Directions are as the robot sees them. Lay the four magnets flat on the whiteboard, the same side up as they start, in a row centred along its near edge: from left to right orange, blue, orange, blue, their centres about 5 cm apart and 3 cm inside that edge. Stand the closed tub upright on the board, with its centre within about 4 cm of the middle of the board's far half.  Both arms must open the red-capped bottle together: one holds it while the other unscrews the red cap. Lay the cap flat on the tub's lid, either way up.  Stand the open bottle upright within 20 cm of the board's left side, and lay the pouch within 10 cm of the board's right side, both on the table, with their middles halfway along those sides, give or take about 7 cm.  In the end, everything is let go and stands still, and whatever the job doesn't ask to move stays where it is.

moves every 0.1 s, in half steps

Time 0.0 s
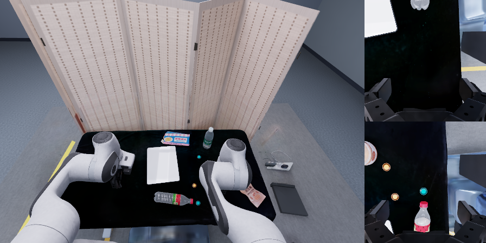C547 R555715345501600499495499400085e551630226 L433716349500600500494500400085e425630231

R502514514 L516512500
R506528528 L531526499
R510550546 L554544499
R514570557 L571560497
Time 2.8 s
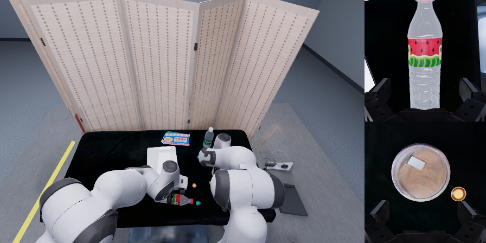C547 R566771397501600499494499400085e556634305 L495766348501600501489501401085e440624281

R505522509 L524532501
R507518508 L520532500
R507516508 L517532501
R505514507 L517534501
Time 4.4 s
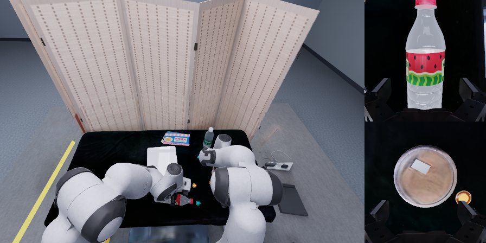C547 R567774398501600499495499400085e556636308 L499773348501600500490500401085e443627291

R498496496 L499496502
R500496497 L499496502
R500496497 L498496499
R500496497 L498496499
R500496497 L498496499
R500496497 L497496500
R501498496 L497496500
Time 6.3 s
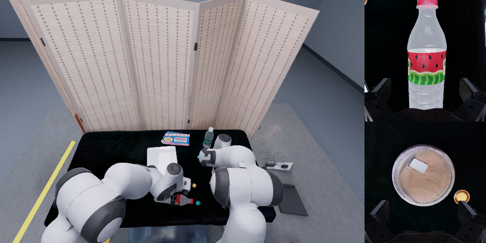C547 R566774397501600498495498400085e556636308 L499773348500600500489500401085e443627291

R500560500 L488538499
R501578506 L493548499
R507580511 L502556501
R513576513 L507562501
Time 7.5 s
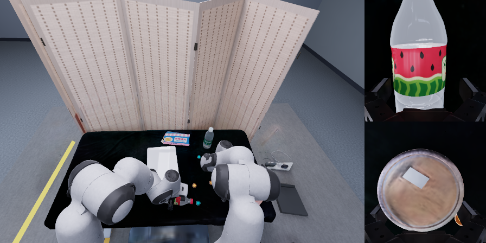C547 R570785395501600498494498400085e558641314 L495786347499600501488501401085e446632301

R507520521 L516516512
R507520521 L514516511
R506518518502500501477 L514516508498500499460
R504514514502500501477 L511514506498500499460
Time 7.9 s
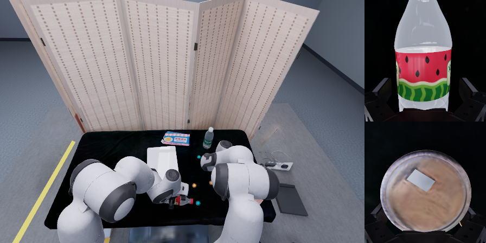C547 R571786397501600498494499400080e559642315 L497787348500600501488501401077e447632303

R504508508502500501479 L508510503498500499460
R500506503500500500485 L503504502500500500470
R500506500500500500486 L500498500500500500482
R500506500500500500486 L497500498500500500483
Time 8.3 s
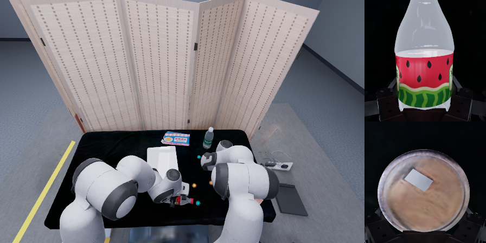C547 R571787398500600499494499400076e559642316 L498787349501600500488501401057e447633304

R500506500 L497500498500500500483
R500506500
R500506500
R500506500
R500506500
R500496500 L497488498
R500486500 L497478498
R498470499 L497458498
R498454499 L497440498
R498440499 L495428496
R498430496 L491420495
R497434490 L487432494
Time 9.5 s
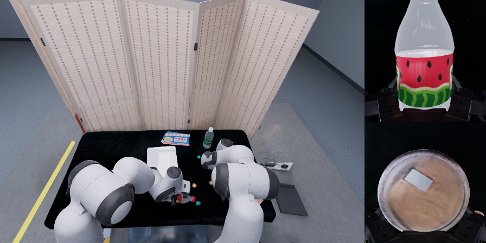C547 R571784399501600500494500400076e559642315 L499781350502600501489501401057e446631300

R497442485 L483450492
R496452482 L481468488
R496460479 L483478486
R496464479 L486482486
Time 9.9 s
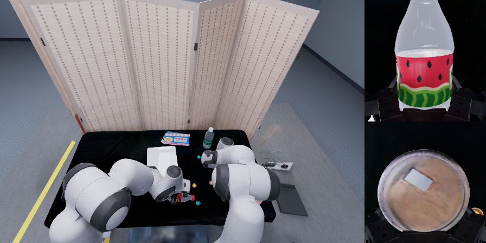C547 R571782400500600500494500400076e559640314 L499779350501600502489502401057e445629296

R496464479 L487482487
R496466482 L489480491
R497470488 L491482495
R497480490 L494488498
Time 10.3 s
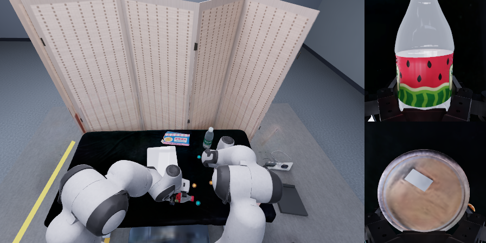C547 R571778398500600499494499400076e558639311 L498777348501600500488500401057e444628294

R499492494 L497496498
hold
R502508501 L503506500
R501508506 L504506501
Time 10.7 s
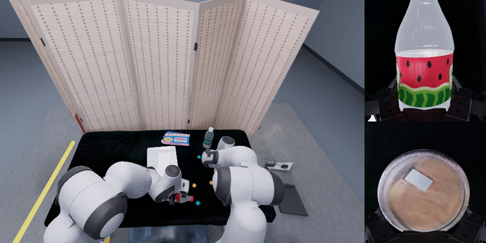C547 R571777397500600499494499400076e558637309 L497776348500600501488501401057e443627293

R502506507 L506504502
R501506508 L506504502
R501506508 L506504502
R501506508 L506504502
R501506508 L506504502
R501506508 L506504502
R501504508 L506504502
R502502507 L506504502
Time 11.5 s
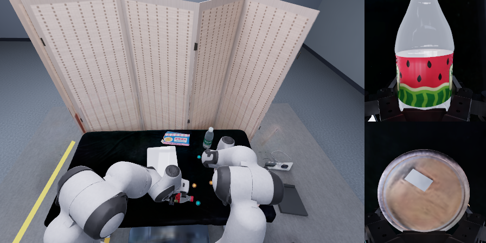C547 R571777397500600498494498400076e558638310 L497776348500600501488501401057e443628293

R501502506 L506504502
L503502502
hold
hold
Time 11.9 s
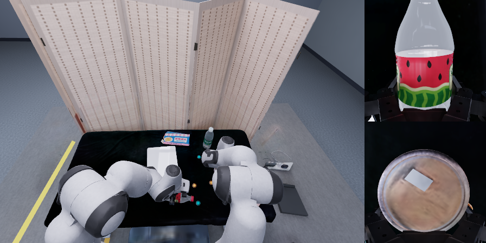C547 R571778398500600499494499400076e558638310 L497776348500600500488500401056e443628294

hold
hold
R481498505 L486490512501498493490
R460500512 L473482525501498486490
R435500520 L453470540501496476490
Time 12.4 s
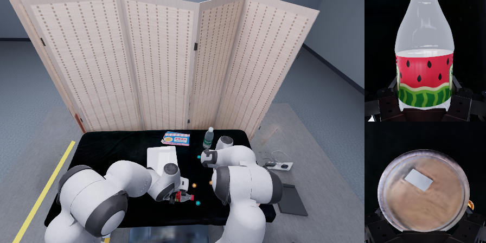C547 R570777398500600499494499400076e558638310 L498776349504600499489499401056e443628294

R419500528 L433458549505494471490
R412502530 L419450551506494469490
R411504532 L413446549508494471490
R415504530 L416444546509494472490
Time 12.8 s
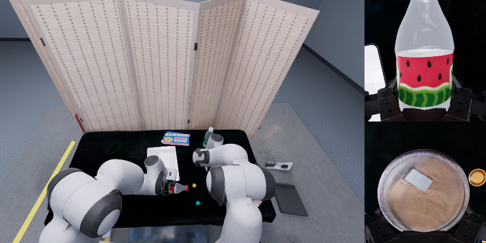C547 R554777403500600501495501400076e553639312 L489771360525597499493501400056e439626291

R418504530 L419444541507494472490
R419504528 L423446539504494470490
R419502528 L424448542502494468490
R419502528 L426450549502494466490
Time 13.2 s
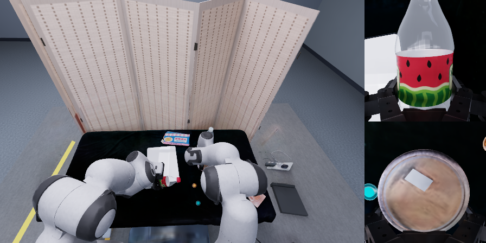C547 R541778408500600501495501400076e549642315 L478765367540591503498504400056e435625288

R416502528 L428452553500494464490
R416502528 L428458555501494463490
R418502530 L428462555501494463490
R418502530 L430470557500494464490
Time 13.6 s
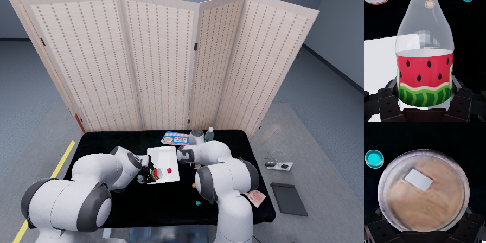C547 R527778412500600501495501400076e544645318 L467759375556582506502505400056e430625289

R417502531 L431478558500494464490
R417502531 L432488561500494464490
R417502531 L433494562499494463490
R417504531 L432500564499496463490
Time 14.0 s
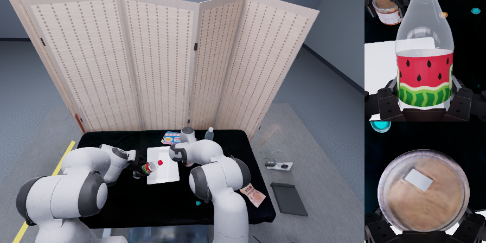C547 R514778416500600501495501400076e539649321 L457756384570571509507505400056e424627296

R417504534 L431502565499496463490
R417502534 L431504565499496463490
R417502534 L431504565499496463490
R414502534 L431504565499496463490
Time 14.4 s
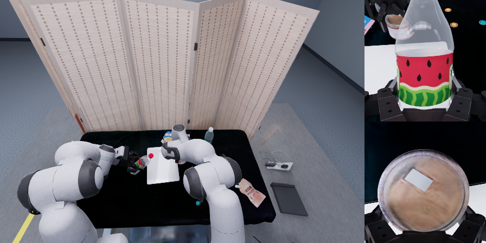C547 R501779421500600501494501400076e534654324 L446756393581558511511504401056e416633306

R414502534 L431502565500496464490
R414502534 L431502565500496464490
R413502536 L429500564500496464490
R413502536 L437500557499496466490
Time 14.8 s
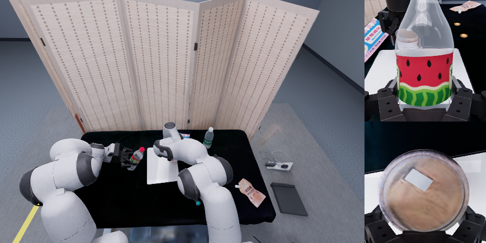C547 R487779425500600500494500400076e528660327 L436756402589544514515502401056e407641315

R412502537 L442500551498498470490
R413502536 L463498534499500479490
R419500535 L481496518500502487490
R436500529 L495492506498502493490
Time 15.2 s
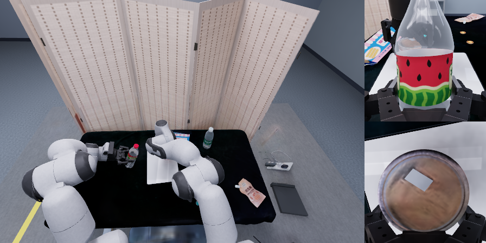C547 R475779429500600500494500400076e523669330 L430758408592535516517501401056e401648321

R449506526 L501486498
R458510521 L501484496
R465512518 L502484494
R469510514 L499486494
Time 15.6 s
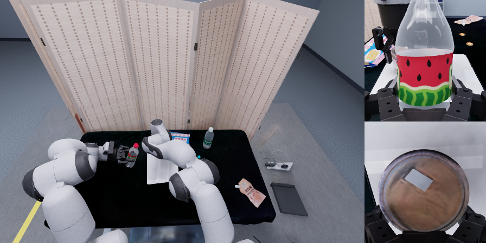C547 R469781432500600500494500400076e520675331 L430757408593534515516501401056e400649321

R477506510 L499490494
R483506505 L497494495
R488506503 L497496495
R492508501 L497496495
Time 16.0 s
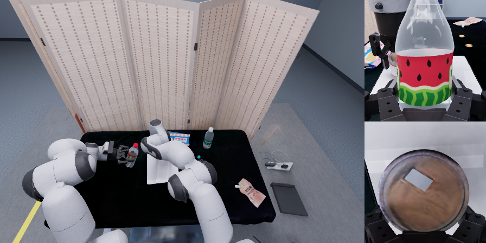C547 R466783434500600500494500400076e519680332 L430756408593533515516501401056e400649321

R493510499 L498496496
R491512498 L501498496
R491510498 L501500496
R491504498 L502502494
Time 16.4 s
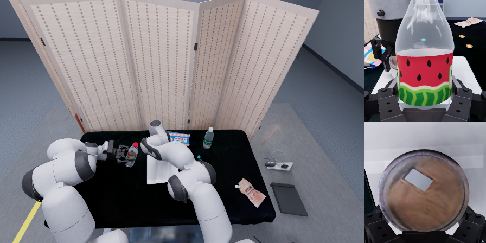C547 R466785434500600500494500400076e518682333 L430756408593534515516500401056e401648321

R491500498 L502504494
R492500497 L502504494
R492500497 L502504494
R492500497 L502504494
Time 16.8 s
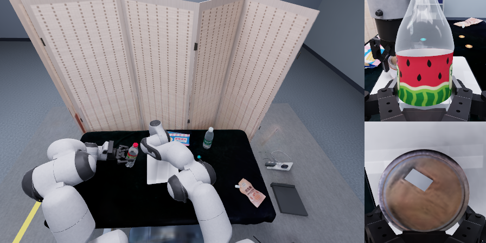C547 R466786434501600499494500400076e518682333 L430756408593534515516500401056e401648321

R495500496 L501502496
R497500498
hold
hold
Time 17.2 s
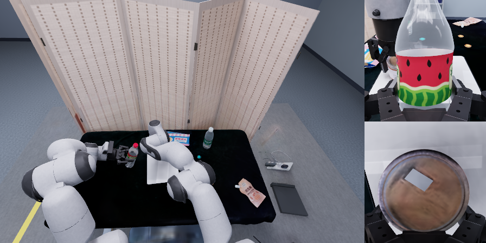C547 R465786434501600499494499400076e518683333 L430756407593534515516500401056e401648321

hold
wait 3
R501500498499500502514
R501500498499500502509
R501500498499500502509
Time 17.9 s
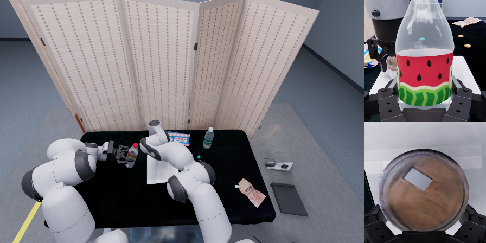C547 R465786434501600499494499400084e518683333 L430756407593534514516500401056e401648321

hold
hold
hold
hold
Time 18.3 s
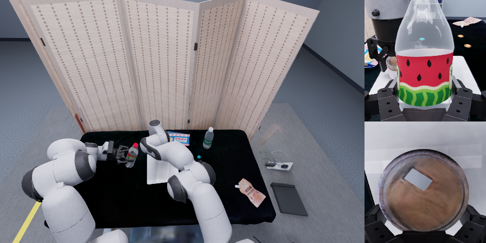C547 R465786434500600499494499400085e518683333 L430756407593534514515500401056e401648321

hold
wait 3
R486490499
R473480499
R468460502
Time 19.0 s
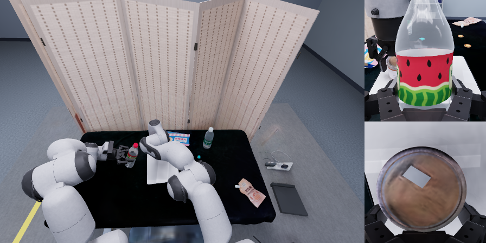C547 R464784433500600498494498400085e518683333 L430756407593534514515500401056e401648321

R465444506
R469426506
R476414504
R481404498500502503471
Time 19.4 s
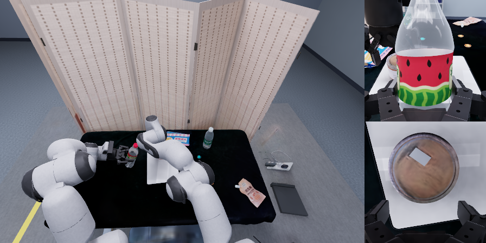C547 R460776434500600498495498400085e517683332 L430756407593534514516500401056e401648321

R486400492501504506471
R487398487498504509473
R488400480496506512487
R491404475494506513500
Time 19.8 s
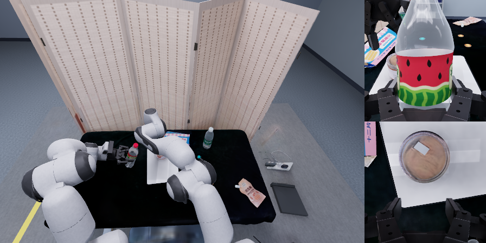C547 R457760434496600499494499400056e518676330 L430756407593534515516500401056e401648321

R493406474495506516500
R494408472495506516500
R494408469493506515500
R494406469493504515500
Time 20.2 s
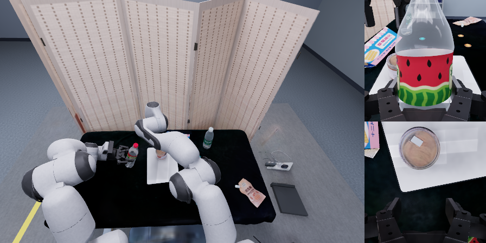C547 R456746433488599498492497400056e521668328 L430756407593534514516500401056e401648321

R491406470494504513500
R488408467494504513500
R486410463493504515500
R479416455493506515500
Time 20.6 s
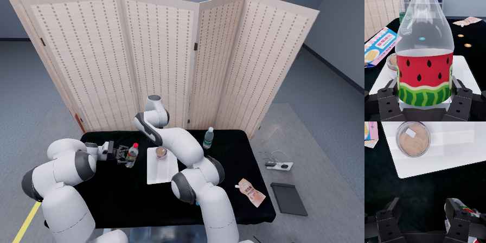C547 R453731430482598496491495401056e523662326 L430756407593534514516500401056e401648321

R476420450495506516500
R467434438495506516500
R462446429493506515500
R472468442496506512500
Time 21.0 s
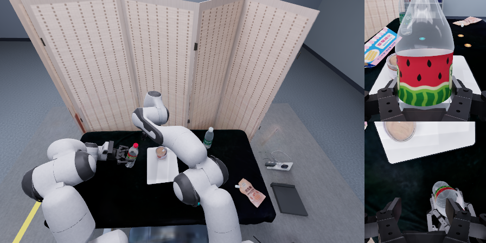C547 R448721423475597494491491401056e524655322 L430756407593534514515500401056e401648321

R472484448497506510500
R475496455498506509500
R475500457498508509500
R478500460499508507500
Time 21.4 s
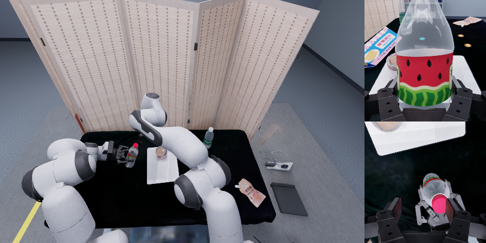C547 R444719417471595493491489401056e525651318 L430756407593534514515500401056e401648321

R485498470501506506500
R490498474501506506500
R490498477501506506500
R489498479501506506500
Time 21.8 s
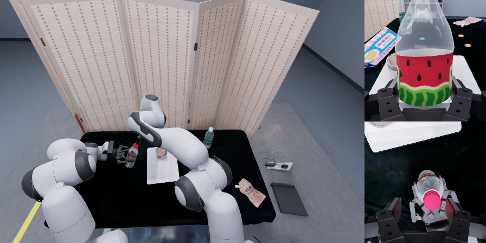C547 R442719414470595492491489401056e526649316 L430756407593534514515500401056e401648321

R489498479501506506500
R487498477501506506500
R487496477501508506500
R491496483501508506500
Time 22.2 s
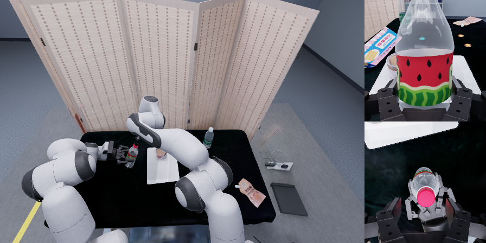C547 R440719412468594492490489401056e526648315 L430756407593534514515500401056e401648321

R496496486502506504500
R499498492500506503500
R499498494500506503500
R499498494500506503500
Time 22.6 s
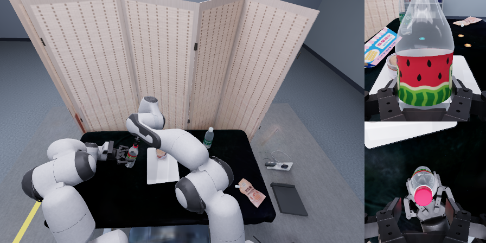C547 R439719410467594492490488401056e526647315 L430756407593534514515500401056e401648321

R499498494500506503500
R501500496
R502500497
R504500498
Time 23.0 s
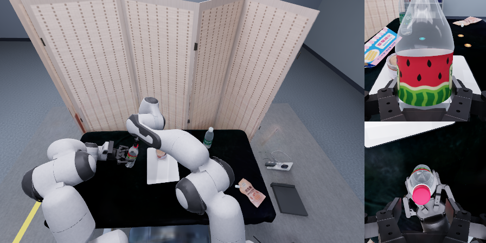C547 R439719410466594493488488401056e526646314 L430756407593534514515500401056e401648321

hold
hold
hold
hold
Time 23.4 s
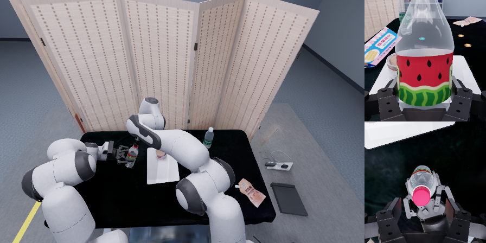C547 R440719410466594493487488401056e526645313 L430756407593534514515500401056e401648321

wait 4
R493516505
R487532507
R482546506
R479554507
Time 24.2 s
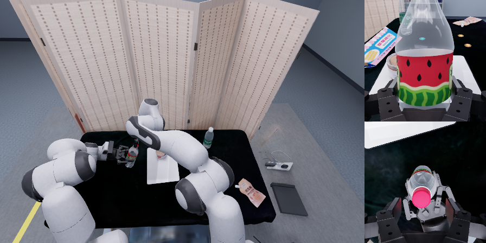C547 R438722410466594493487489401056e526646314 L430756407593534514515500401056e401648321

R479552507
R482546506
R488530506
R492518507
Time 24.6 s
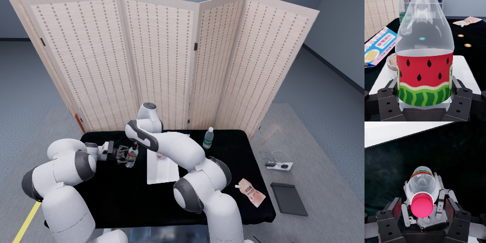C547 R436728409466594493487488402056e524648315 L430756407593534514515500401056e401648321

R495508506
R498504506
R498504506
R498504506
R496504505
R496504505501498498460
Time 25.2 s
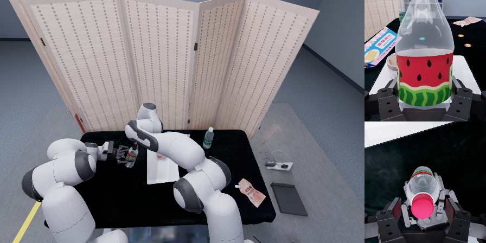C547 R436728410466594493487488402056e524648315 L430756407593534514515500401056e401648321

R496504505501498498460
R498504506501498498460
R498502506503498500473
R499500504501498498485
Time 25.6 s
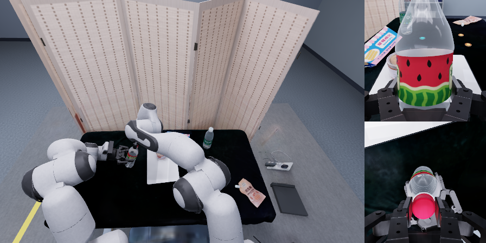C547 R436729410466594493487488402028e524649315 L430756408593535515516500401056e401648321

R500500503501498498485
R500500503501498498485
hold
hold
hold
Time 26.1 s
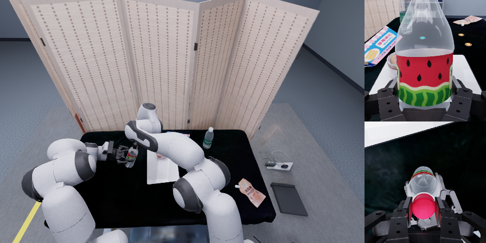C547 R436729410467594493488489401028e524649316 L430756408593535515516500401056e401648321

hold
R500500503509478502490
R500500503516456502490
R500498503528422507490
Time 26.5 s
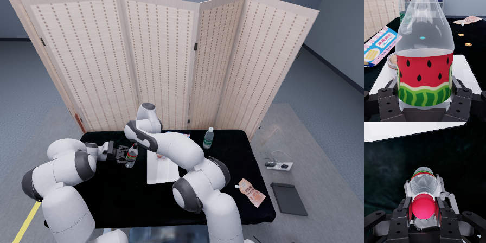C547 R435729410468594494502494400028e524649316 L430756408593535515516500401056e401648321

R502500501537396509490
R503500502541380509490
R503500502545374510490
R502500501545372510490
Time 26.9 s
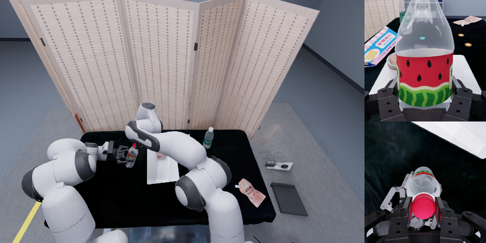C547 R435729410468595494552512416028e526650317 L430756408593534515516500401056e401648321

R502500501545370510490
R500500503547370512490
R500500503547370512490
R500500500547370512490
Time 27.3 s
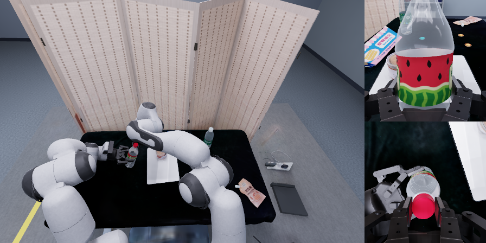C547 R435728410468595494593531482028e529650319 L430756408593534515516500401056e401648321

R500502500548368510490
R498506499542382508490
R498510499537396509490
R500502500528420507490
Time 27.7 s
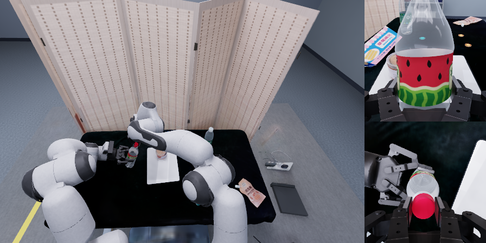C547 R436727410467594495584531544028e531651321 L430756408593534515516499401056e401648321

R503496500522436505490
R506488499518452504490
R510480500513462503490
R508482499508474503490
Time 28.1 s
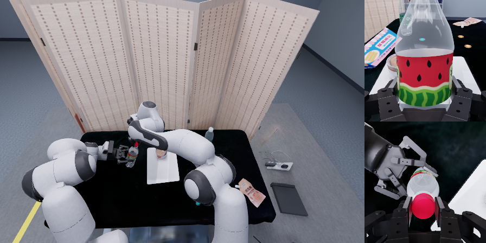C547 R436726410467594495570528566028e533651321 L430756408593534514515500401056e401648321

R508486499506486502490 L498504499
R507490501503492502490 L497506498
R506494499 L497506498
R506496499 L497506498
